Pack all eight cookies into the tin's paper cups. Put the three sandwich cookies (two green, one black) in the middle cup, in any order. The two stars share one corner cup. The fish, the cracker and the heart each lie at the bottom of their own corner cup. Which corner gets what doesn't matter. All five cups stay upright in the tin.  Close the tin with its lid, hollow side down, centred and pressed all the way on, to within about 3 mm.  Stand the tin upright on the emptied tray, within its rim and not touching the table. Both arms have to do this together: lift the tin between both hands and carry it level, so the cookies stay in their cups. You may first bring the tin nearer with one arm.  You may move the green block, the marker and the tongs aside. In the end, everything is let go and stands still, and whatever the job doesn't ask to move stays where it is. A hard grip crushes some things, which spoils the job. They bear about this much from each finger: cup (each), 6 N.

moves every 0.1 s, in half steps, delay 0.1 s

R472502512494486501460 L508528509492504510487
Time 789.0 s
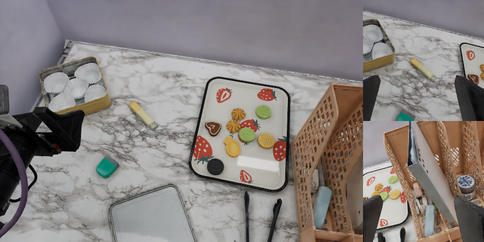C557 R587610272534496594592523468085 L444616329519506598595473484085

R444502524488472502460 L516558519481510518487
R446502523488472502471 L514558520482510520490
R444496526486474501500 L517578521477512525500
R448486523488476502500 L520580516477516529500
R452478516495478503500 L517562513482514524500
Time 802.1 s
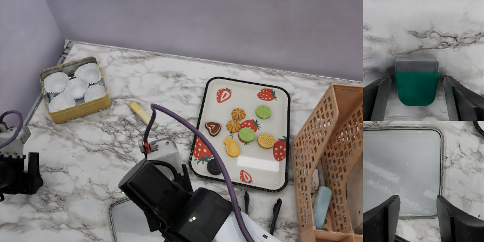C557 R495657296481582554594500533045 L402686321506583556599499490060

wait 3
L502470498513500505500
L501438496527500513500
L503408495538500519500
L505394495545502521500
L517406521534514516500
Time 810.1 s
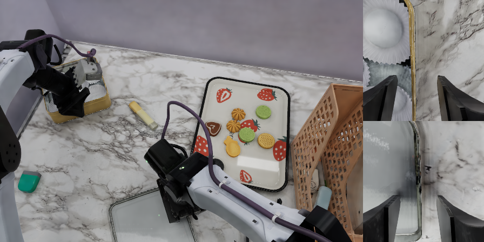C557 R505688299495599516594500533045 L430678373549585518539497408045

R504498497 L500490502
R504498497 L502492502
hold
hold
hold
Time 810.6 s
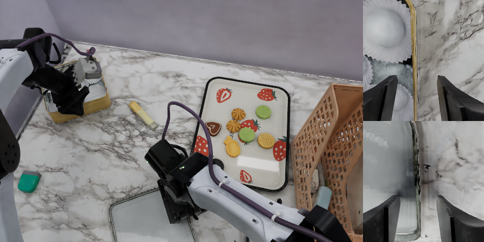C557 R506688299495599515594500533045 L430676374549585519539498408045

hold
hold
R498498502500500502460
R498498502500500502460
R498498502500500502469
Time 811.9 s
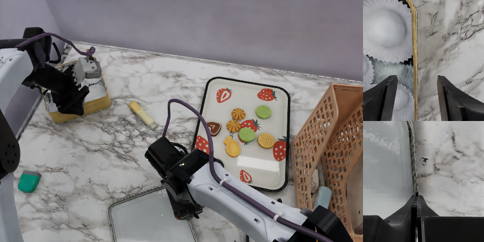C557 R506685299496599513594499533002 L430676374549585519539498408045

R498394500
R500412498
R501434496
R503452495
R501462496
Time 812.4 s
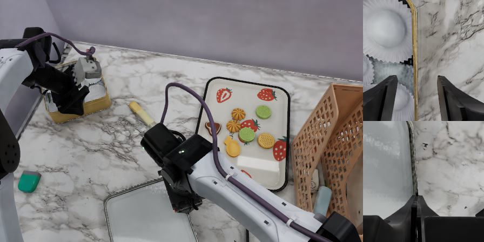C557 R505675299497599512594499533002 L430676374549585519539498408045

R498462500507500505499
R495462503507500505499
R495466505507500505499
R495474505507500505499
R497486505
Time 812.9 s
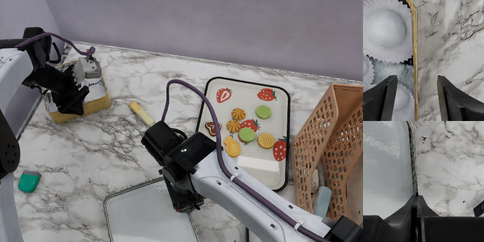C557 R506672299496599514594500533002 L430676374549585519539498408045

hold
R500508502
R500510502
R500508502
R500508502
R500508500
R500508500
R500508500
R500508500
R500508500
R500508500 L500502500500500500460
R500508500 L500502500500500500460
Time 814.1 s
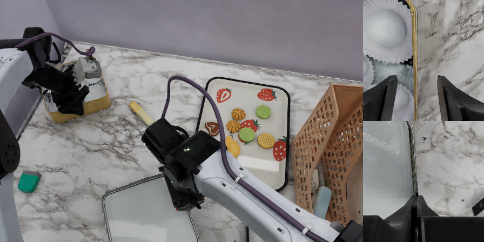C557 R506670300495599516594500533002 L430676374549585519539498408039

R500508498 L500502500500500500468
R502508498
R502508498
R504508497
R506480499 L503500483
R509454502 L506496468498502500498
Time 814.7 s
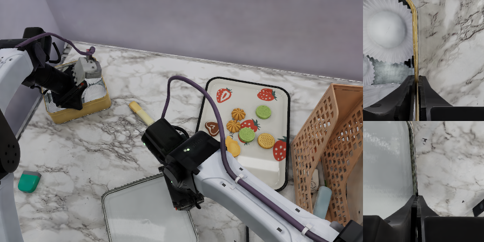C557 R505670300494599516594500533002 L430676374549585519539498408004

R526438517500502500499 L512498447
R541428532503502504499 L513498432498504500498
R559444541505502503499 L516498419500506502498
R570458541 L519498414502506502498
R556460534505498505499 L517498425503506504498
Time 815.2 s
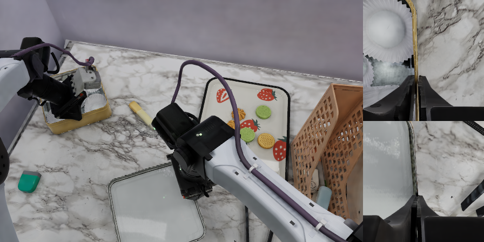C557 R511664305495599517595499530002 L432676363550585518538497408004

R550458533508496509499 L518498427505508503498
R548456535510494510499 L518500427505508503498
R541456532510494510499 L515500434507506503498
R544456536513496512499 L520500427505508503498
R547458539513496512499 L522500426505508503498
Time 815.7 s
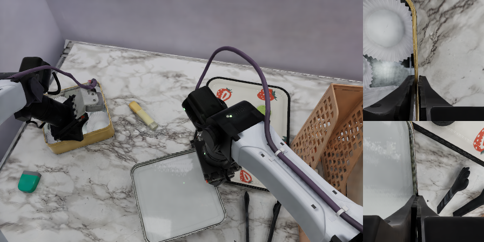C557 R523663312496598518596498528002 L436676346551585515535496407004

R540460535513496514499 L522500436505506503498
R545458540513496514499 L525500434505506503498
R545458542515494513499 L529502433505506503498
R536458536515494511499 L526502446505504503498
R539456543515494513499 L531502441505504503498
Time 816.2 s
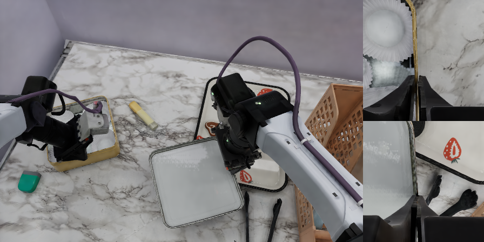C557 R533663320495598520597500525002 L442676332552585512530496405004

R542454547517494513499 L533502442505502503498
R533452544517494513499 L528504449505500503498
R537452552517496515499 L534502446503500504498
R540452557519496514499 L537504450505500505498
R531458551517494513499 L531506461505498505498
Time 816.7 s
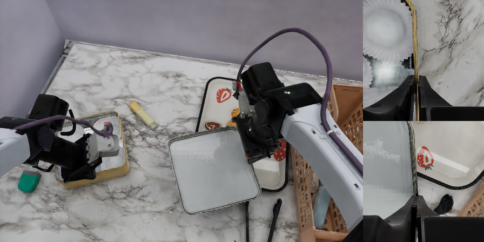C557 R544661326492597524597502524002 L450676319553584510525496403004

R516468538512494510499 L538506458505498505498
R497476523510492508499 L541506461505496505498
R485482515506492509499 L531508471505496505498
R484484511506492507499 L540506467505496505498
R484484511506494507499 L544506467505496505498
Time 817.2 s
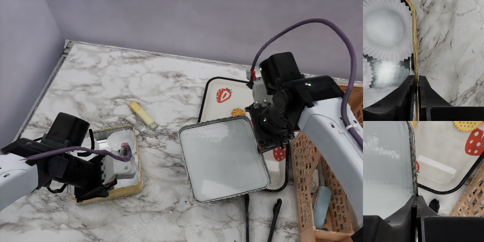C557 R549658330491596528597503523002 L460676308553584508521496402004

R484484511506494507499 L536508476505494505498
R486484509506494507499 L543508471505496505498
R489490506503496505499 L545508472505492505498
R493496504 L537510480505492505498
R496498503 L541508473505494503498
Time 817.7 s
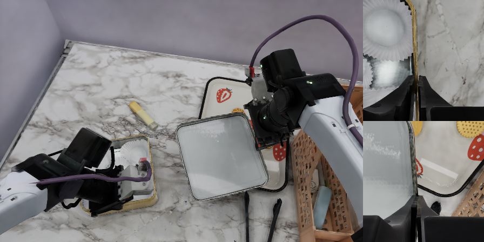C557 R547656331487595530597505525002 L469676299553585506517496402004

L537510480505490503498
L537510480507490503498
L526510489507492503498
L517510494507490505498
L514510499505490505498
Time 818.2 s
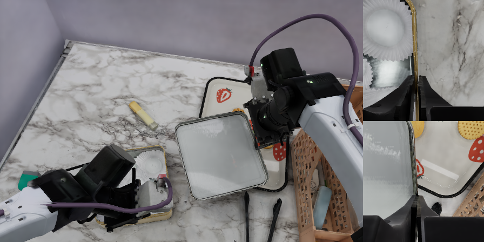C557 R547656332486594530596506526002 L478676292553585504515496401004

L514510497505492505498
L514510497507494505498
L513510502507492503498
L511512504507492503498
L511512504507492503498
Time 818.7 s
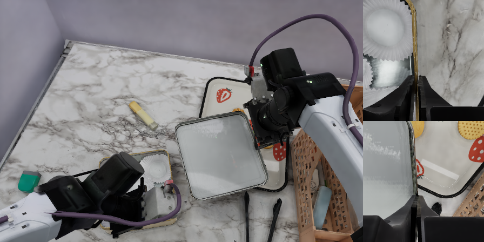C557 R547656332486595530596506526002 L481676290552585505515496401004

L511512504507494503498
L509512506507494503498
L506512511507494503498
L503512516507494503498
L501512516507494503498
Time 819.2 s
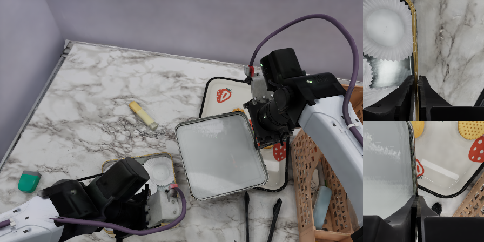C557 R547656332486595530596506526002 L483676288553585505515496401004

L499512516507494505498
L501512516507494503498
L501512516507494503498
L499512515507494503498
L496512509505496505498
L493512507503498505498
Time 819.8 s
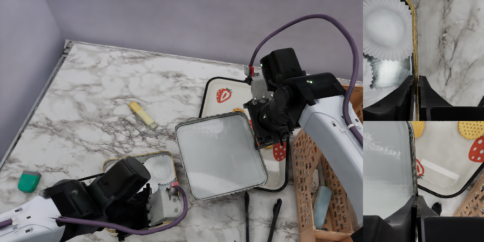C557 R547656332486595530596506526002 L484676289553584507517497401004

L493512504
L493510504
L490510500
L490510500
L490510500
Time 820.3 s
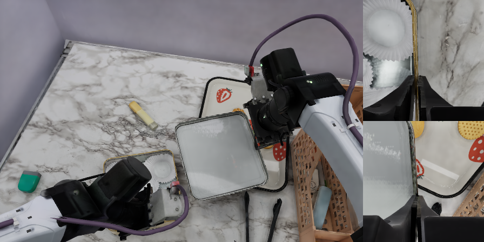C557 R547656332486595530596506526002 L485676290554584508517498402004

L490510500
L490510500
L490510500
L490510500499498506520
L490510500499498506520
L489510498499500504517
L499494496
L505486495499504494500
L507486494499504494500
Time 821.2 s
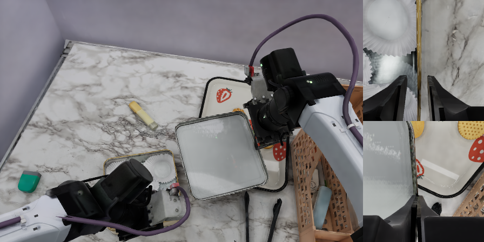C557 R547656332486595530596506526002 L482679290549587509519500402022

L509486494499504494500
L507458494501504494540
L507430494501504496540
L506406499504504497540
L506420501502502498520
L502444498513512502516
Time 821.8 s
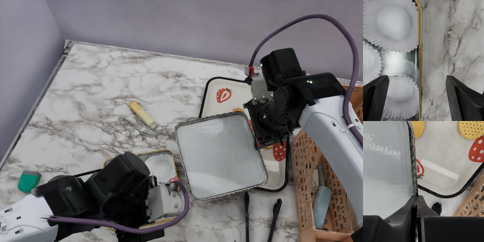C557 R547656332486595530596506526002 L483671290552585511518501402064

L495464495524520507506
L498462498536526507500
L500448510546528505500
L502442520551528502500
L503442526554528503500
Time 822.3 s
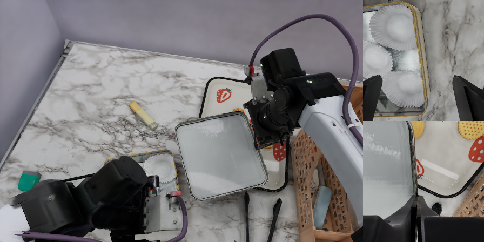C557 R547656332486595530596506526002 L484661289554583516504517401080

L505446525554528503500
L506448527554528503500
L508448527556528503500
L508448529557526501500
R488498490496494509499 L511450526557528499500
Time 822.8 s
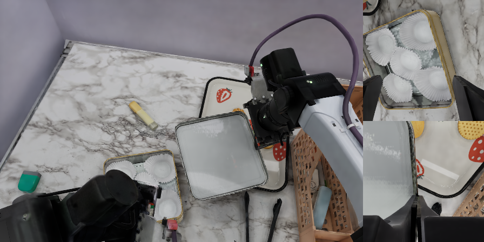C557 R547656332486595530596506526002 L485652289558577527483544412080

R476498482489486518499 L511454526557526499500
R464496475485480528499 L511458526555526501500
R457496468480476535499 L513458526557526501500
R456492466479474537499 L514456528557528501500
R458488464479474539499 L513454526557528499500
